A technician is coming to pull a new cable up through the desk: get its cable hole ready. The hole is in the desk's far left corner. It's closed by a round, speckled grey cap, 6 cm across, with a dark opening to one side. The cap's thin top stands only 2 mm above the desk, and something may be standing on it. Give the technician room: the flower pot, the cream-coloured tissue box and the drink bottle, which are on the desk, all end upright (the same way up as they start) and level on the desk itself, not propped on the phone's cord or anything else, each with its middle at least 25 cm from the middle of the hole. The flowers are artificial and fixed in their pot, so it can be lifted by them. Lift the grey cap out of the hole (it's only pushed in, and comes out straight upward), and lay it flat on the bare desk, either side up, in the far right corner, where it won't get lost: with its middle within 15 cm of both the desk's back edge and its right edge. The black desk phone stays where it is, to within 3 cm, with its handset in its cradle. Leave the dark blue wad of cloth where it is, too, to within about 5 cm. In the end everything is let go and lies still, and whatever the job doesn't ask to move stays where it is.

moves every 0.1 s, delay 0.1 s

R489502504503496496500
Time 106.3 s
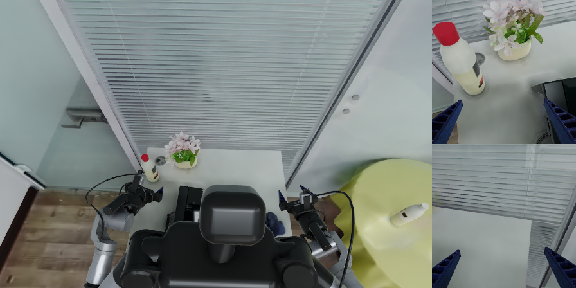C556 R589766370476526594597499525104e613719243 L431769374527558577595499468103e407742258

R478503509506493491500
R461506516509489486488
R450508520512485482488
R443508522514482481484
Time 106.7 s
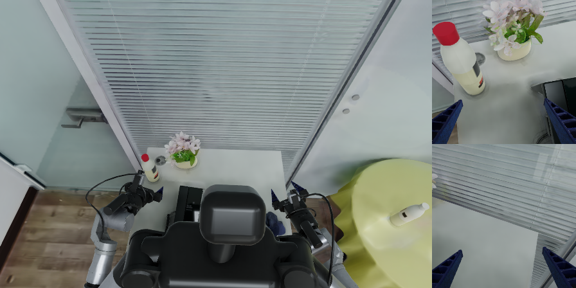C556 R577768374468522592591478536096e613727248 L431769374527558577595499468103e407742258

R442508523514482480489
R442508525514482481488
R442508525514482481493
R442507525514483481500
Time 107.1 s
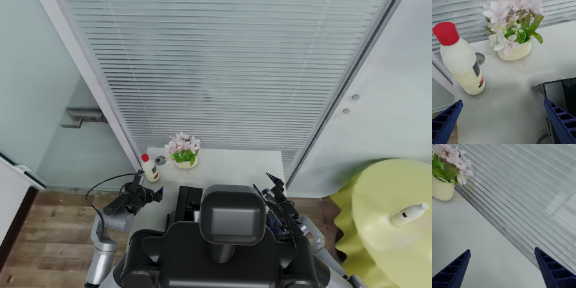C556 R553771385450516585567444550078e612739264 L431769374527558577595499468103e407742258

R442507526514483481500
R441509524514483482500
R441511521514483482500
R440513519514483482500
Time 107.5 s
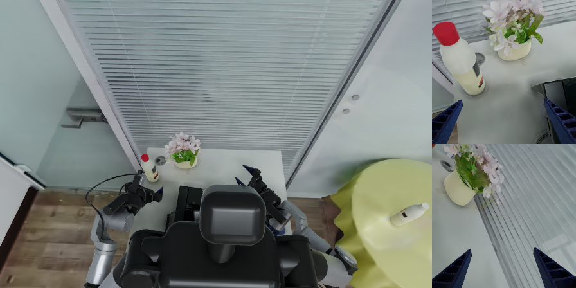C556 R529775395435517574534419548077e609744287 L431769374527558577595499468103e407742258

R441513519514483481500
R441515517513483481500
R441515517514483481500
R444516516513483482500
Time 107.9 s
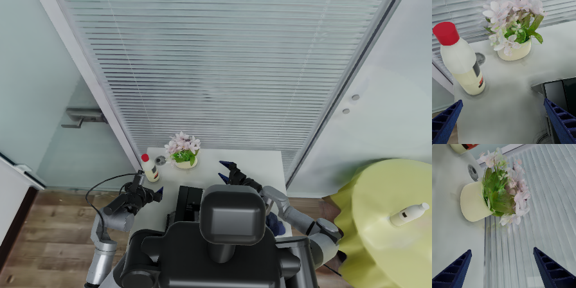C556 R504781403423523560499406535077e601743311 L431769374527558577595499468103e407742258

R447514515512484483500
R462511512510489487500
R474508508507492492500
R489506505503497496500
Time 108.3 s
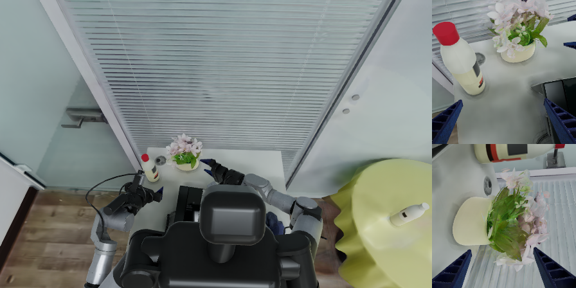C556 R485786408418532548474405518077e588739328 L431769374527558577595499468103e407742258

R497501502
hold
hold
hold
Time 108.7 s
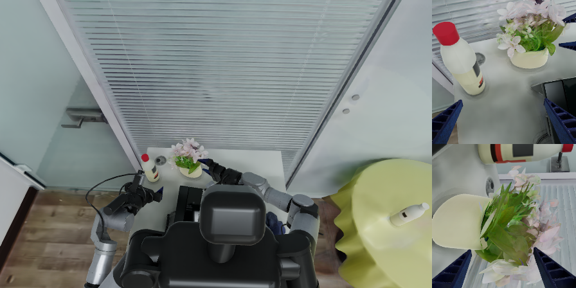C556 R483787409418533547471406516077e585738330 L431769374527558577595499468103e407742258

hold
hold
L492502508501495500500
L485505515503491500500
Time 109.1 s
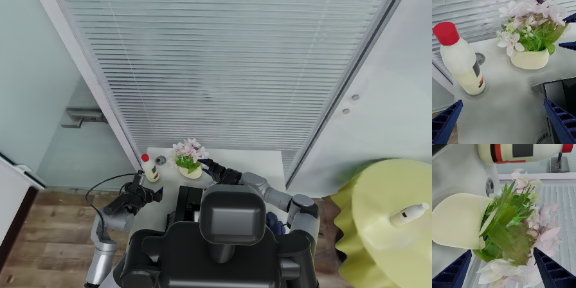C556 R483787409418533547471406516077e585738330 L430770375525557578595499469103e408743258

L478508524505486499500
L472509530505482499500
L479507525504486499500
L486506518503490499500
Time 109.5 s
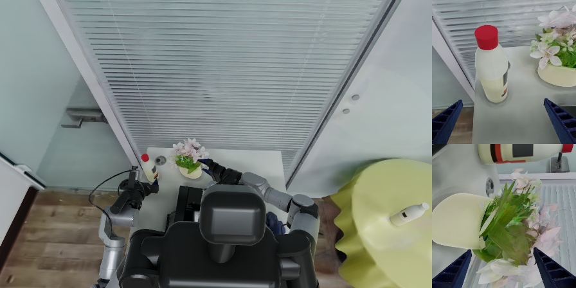C556 R483787409418533547471406516077e585738330 L420772384508552585600501490103e414751263

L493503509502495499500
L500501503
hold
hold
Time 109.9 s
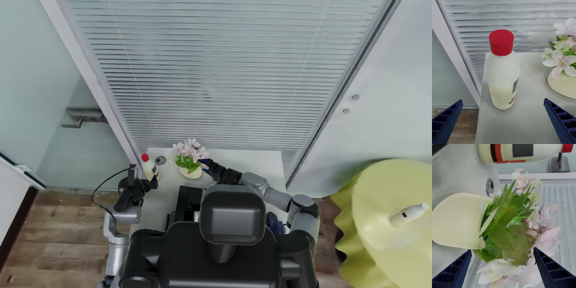C556 R483787409418533548471406516077e585738330 L418774388503550586600500497103e418754266

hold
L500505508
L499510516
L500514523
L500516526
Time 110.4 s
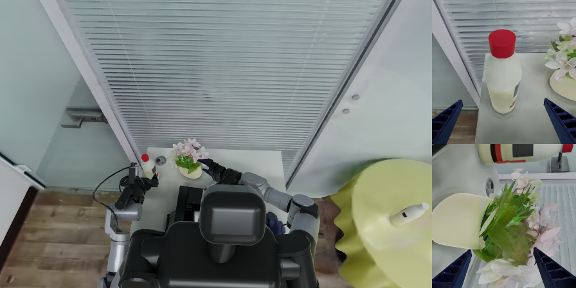C556 R483787409418533548471406516077e585738330 L418776392503550586600500497103e418755270

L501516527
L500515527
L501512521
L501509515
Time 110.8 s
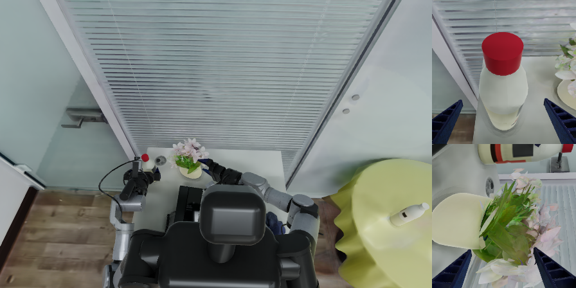C556 R483787409418533548471406516077e585738330 L418783403503550586600500497103e419757279

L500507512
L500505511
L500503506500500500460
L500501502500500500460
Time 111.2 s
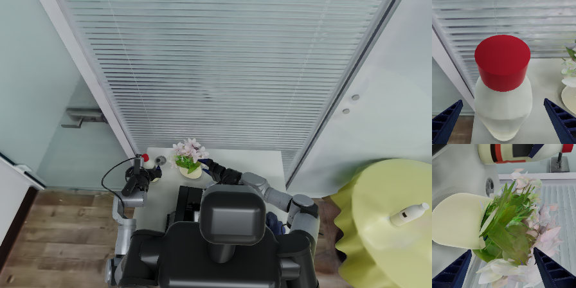C556 R483787409418533548471406516077e585738330 L418785407503550586600500497096e420758283

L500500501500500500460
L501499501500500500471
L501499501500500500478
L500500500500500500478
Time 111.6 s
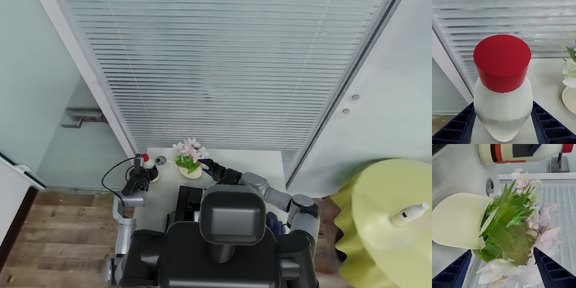C556 R483787409418533548471406516077e585738330 L418786408503550586600500497064e420758284

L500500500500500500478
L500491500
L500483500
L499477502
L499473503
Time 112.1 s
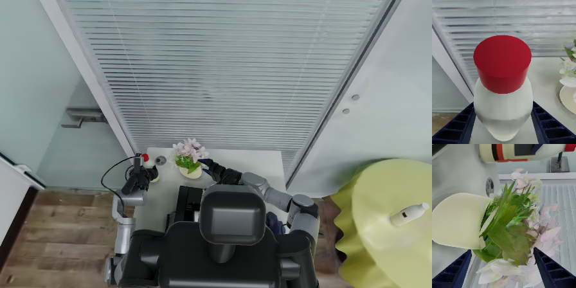C556 R483787409418533548471406516077e585738330 L418783407503552585600499497064e419758284

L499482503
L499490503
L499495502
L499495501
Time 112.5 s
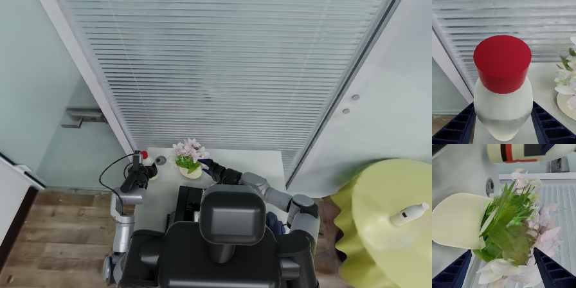C556 R483787409418533548471406516077e585738330 L418779407503551586600500497064e418757285

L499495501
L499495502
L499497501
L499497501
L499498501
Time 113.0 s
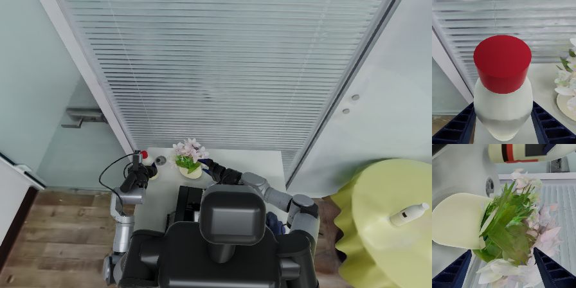C556 R483787409418533548471406516077e585738330 L418778407503551586600500497064e418757285

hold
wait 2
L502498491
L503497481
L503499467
